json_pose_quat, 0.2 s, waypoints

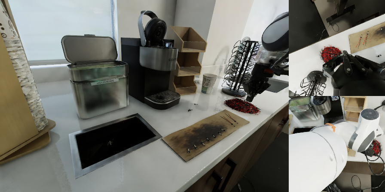R 421 -239 86, 3 2 -100, 40 91 3, 4. Camera 262 484 331, 74 -53 -42, -56 -83 4
{"arm": {"position": [0.421, -0.239, 0.086], "rotation": [0.014, 0.206, 0.978, 0.013], "gripper": 0.004}}

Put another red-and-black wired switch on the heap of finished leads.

{"arm": {"position": [0.439, -0.299, 0.070], "rotation": [0.000, 0.198, 0.980, 0.001], "gripper": 0.000}}
